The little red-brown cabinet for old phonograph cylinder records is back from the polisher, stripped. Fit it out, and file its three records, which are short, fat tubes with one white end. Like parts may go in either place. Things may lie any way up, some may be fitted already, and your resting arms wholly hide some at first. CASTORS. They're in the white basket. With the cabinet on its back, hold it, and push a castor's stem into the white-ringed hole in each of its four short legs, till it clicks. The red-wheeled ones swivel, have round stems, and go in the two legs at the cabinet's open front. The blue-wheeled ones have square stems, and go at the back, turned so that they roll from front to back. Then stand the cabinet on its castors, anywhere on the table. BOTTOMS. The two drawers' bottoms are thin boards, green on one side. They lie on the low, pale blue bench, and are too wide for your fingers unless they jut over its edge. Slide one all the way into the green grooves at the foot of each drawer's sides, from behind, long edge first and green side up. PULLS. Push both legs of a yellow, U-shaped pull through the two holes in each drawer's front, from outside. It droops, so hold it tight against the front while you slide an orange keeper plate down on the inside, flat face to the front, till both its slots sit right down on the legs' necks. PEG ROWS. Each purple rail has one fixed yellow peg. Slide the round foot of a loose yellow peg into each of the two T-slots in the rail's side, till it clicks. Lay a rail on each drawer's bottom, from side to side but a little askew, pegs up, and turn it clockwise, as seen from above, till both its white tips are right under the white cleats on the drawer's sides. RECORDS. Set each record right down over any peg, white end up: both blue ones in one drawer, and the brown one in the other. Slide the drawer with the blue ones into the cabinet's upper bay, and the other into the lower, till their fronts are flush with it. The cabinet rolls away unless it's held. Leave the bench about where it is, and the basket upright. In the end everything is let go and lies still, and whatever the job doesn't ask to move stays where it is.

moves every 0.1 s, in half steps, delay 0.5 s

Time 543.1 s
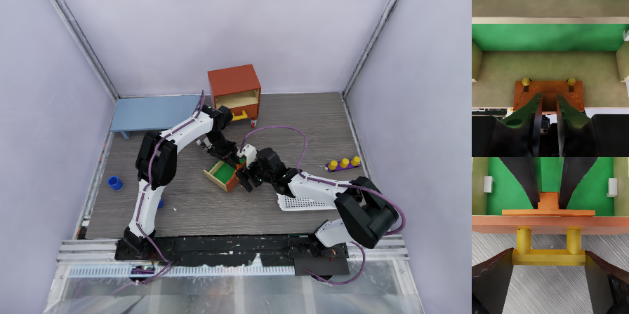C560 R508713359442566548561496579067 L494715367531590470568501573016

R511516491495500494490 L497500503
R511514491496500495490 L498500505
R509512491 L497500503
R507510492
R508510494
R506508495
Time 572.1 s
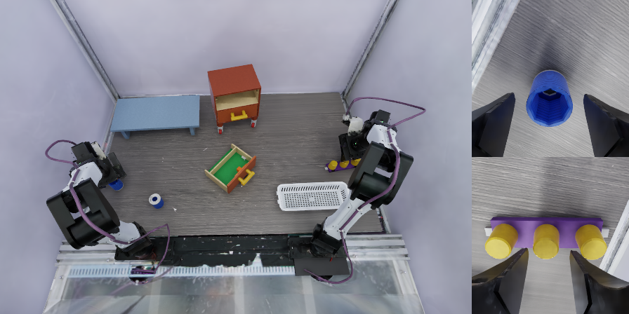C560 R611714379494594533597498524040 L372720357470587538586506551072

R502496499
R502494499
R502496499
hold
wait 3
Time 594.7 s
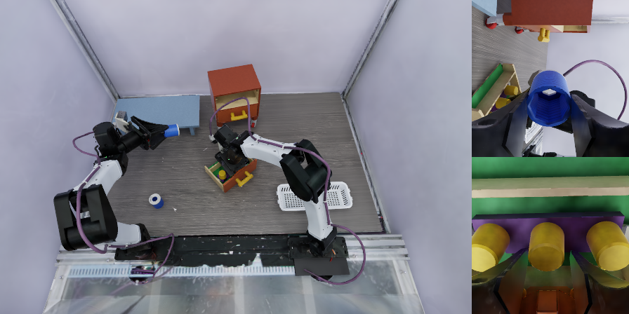C560 R496722370482596522574499567041 L431678387562524575528404507043

R479438527508498507500 L523510496501500493490
R477438528509498509500 L523510496501500493490
R479438527509498509500 L520512495501500493490
R481428526508498507500 L520512495503500492490
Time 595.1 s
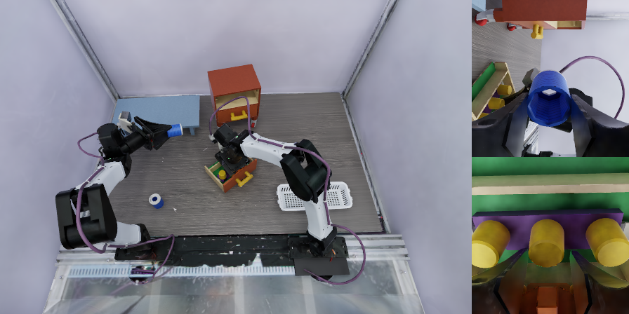C560 R496721370483596520574499567041 L434678387564520574525403505043

R480416524508498507500 L520512495503500492490
R478404525509500509500 L520510495503502492490
R478404523508500512500 L520508495504502494490
R469404527507502521500 L520506495504502494490
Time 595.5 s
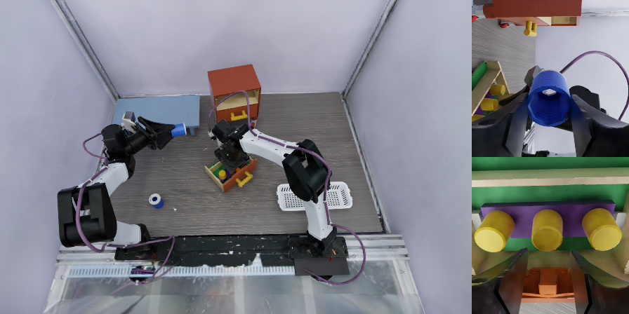C560 R496716370484597519574499567041 L438677387565517574522402503043

R458404534508506532500 L522510495504500494490
R453418541504510547505 L522510495503500492490
R450432540499514555505 L522510495503500492490
R452438548500518564505 L520508495503500492490
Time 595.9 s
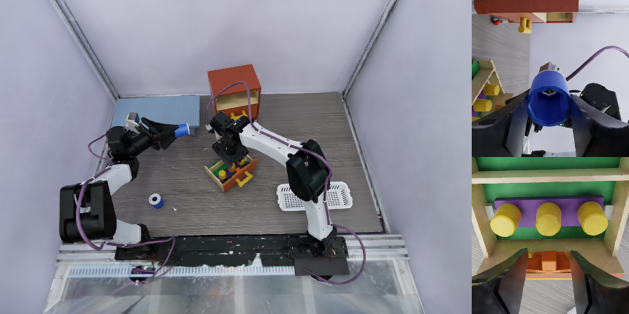C560 R495706371484597519574499567041 L441678387567514573518402502043

R444430556504520571500 L519506494503500492490
R442424552505520574505 L519508494503500492490
R442406551509520577500 L519510494501500493490
R444394552512520580500 L518512496502500495490
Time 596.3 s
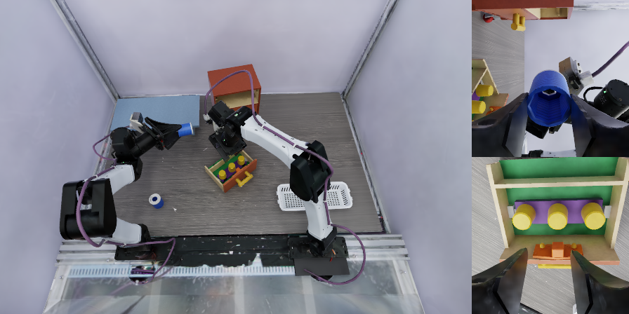C560 R492697373476595519576506565043 L444677387568510572515401500043

R447388553512520580500 L518512496502500495490
R450388554512520580500 L518512496
R452388555514518579500 L520514495500498496490
R456388553513518577506 L520514495
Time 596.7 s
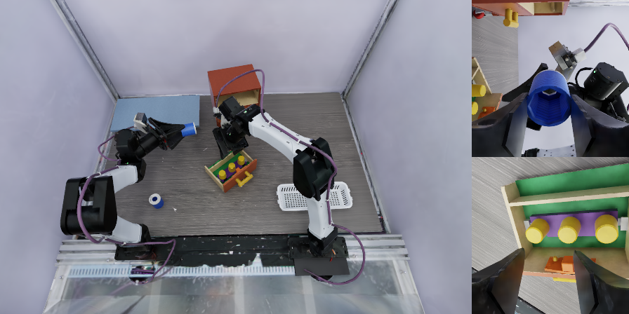C560 R490699376460590514581528552049 L447677386570507571511401498043

R458382552515518577506 L518516496498498496490
R460374551517518576506 L514516498
R461370550517518576500 L513516499
R467368548517518576505 L513514501
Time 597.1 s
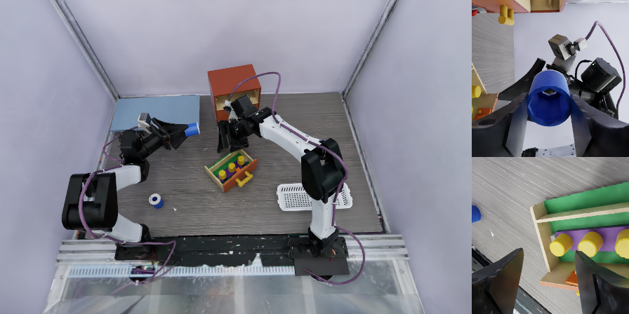C560 R489697379440578517577551538050 L450677387571504570509400497043

R470366546516518574500 L515514500
R475368542516518574500 L518512501
R479364540516520574500 L519510503
R483362536518520573500 L517506503
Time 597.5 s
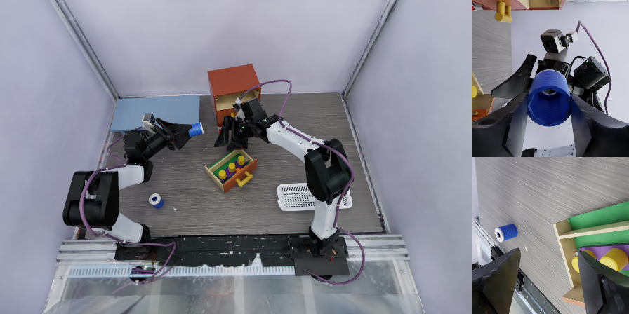C560 R487696382426563522567570523057 L453678387571504570508400498043

R485360535518520573500 L515506504
R489360534518520573500 L511502504
R491364533518522573500 L507500501504498498490
R494388527520518559500 L503498501
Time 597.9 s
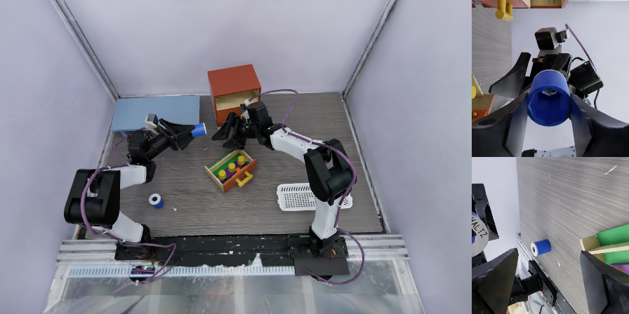C560 R484695385416546529551586509061 L456679387572504570507400499043

R497414523522514545500
R501436522523510531500
R498448516522508525500
R499454513522506521500
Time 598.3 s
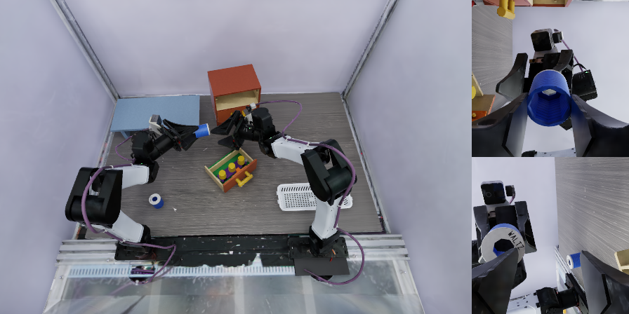C560 R482690387411527537528596497061 L459680387572505570508400500043

R499456512524506520500
R497456508523506518500
R497452508524504515500 L501504497
R496448506526504514500 L501506497
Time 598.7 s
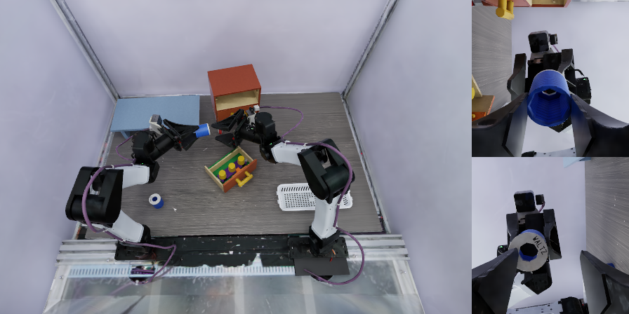C560 R482687389411514543512599494061 L459680387571504570507400499043

R496442506526502514500 L499506498
R498444505525502513500 L499506498
R498448505525502511500 L499506498
R498450505525502511500 L499506498
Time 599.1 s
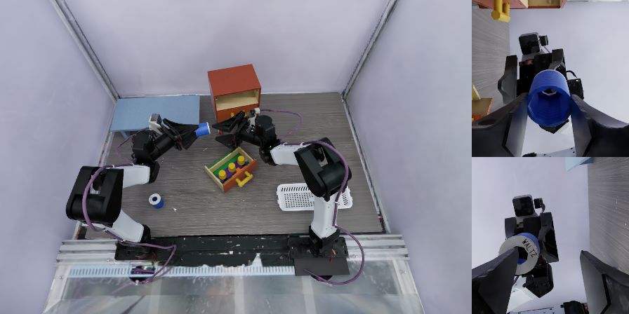C560 R482689390412512545509599492061 L459679388571503570507400497043

R498452505523502512500
R497456503519502509500
R499464503517500508500
R499474503513500505500
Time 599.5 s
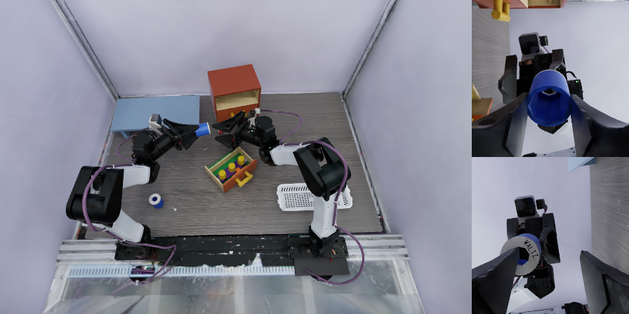C560 R481689390412510546508599493061 L459679387571503570507400497043

R501480502510500502500
R501488502
R501494502
R501494502
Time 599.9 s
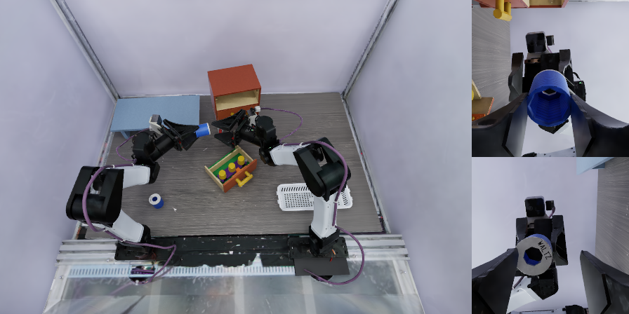C560 R481685390412505547504600498061 L459679387571503570507400497043

R501494502
R501494502
R499494503
R499494503
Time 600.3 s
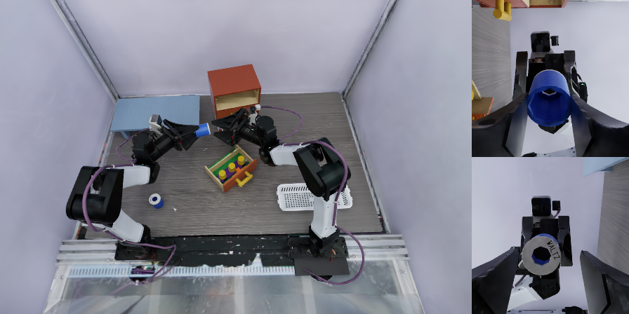C560 R481683390412501547503600503061 L459679387571503570507400497043

R500496500
hold
hold
hold
L504502505
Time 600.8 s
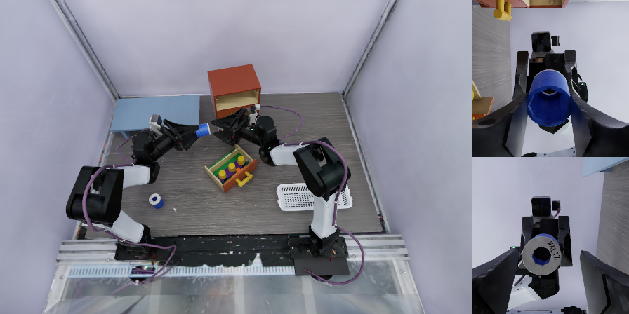C560 R481683391412501547503600504061 L459679387571503570507400498043

L506504508
L509504511
L512500512
L519492513
L522486514506498499490
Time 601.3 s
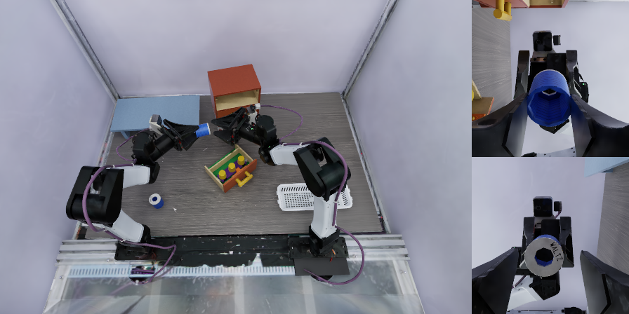C560 R481683391412501547503600504061 L459680387571503570507400498043

L523480516509498500490
L521472517511498500490
L521468517511500500490
R498496496 L524468515511502500490
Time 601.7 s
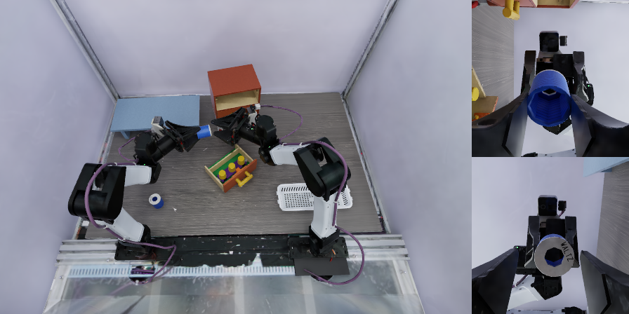C560 R481683391412501547503600503061 L460683388571506570507400501043

R497498493 L528468514511504500490
R493498490 L525468511511504500490
R492498488 L523468507511504500490
R492496486501494502500 L520468504511506500490
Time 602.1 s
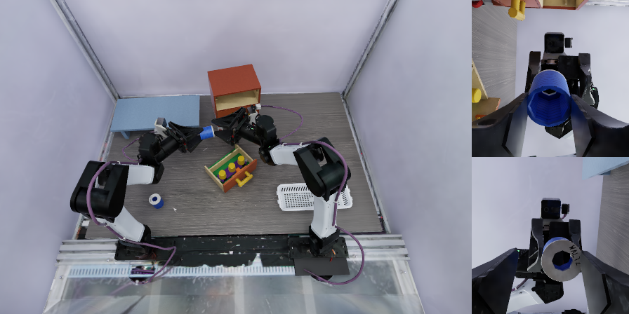C560 R481683392413502549504600503061 L462685388570508571508400503043

R492498486499494503500 L520468504511506500490
R492498486499494503500 L520468504513506499490
R492498486499494503500 L520468504511506500490
R492498486498494501500 L519470503511506500490
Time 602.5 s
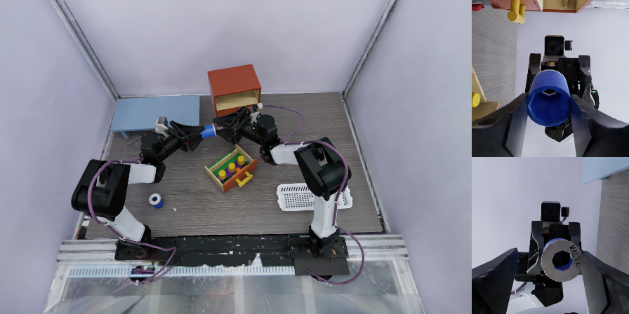C560 R482683393414502550504600503061 L463685390569508572508400503043

R491500484498492501500 L518472501510506498490
R488506483497492499500 L515476500510504498490
R487506482497492499500 L514478498508504499490
R485506482497492499500 L514478498508504499490
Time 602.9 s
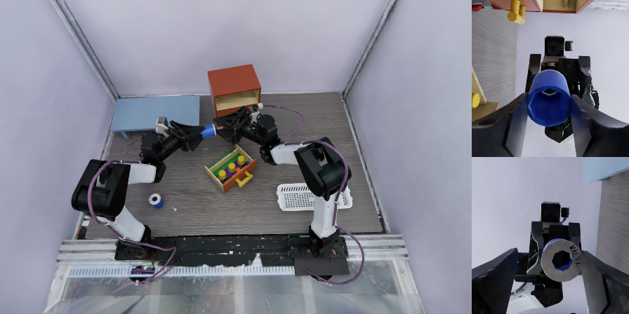C560 R483683393414501551504600503061 L463685390569508572508400503043

R487508482497492499500 L514478498508504499490
R487506482497490499500 L514478498508504499490
R487506482497490499500 L514478498508506499490
R487506482497490499500 L514478498508506499490
R485506482497490499500 L514478498508506499490
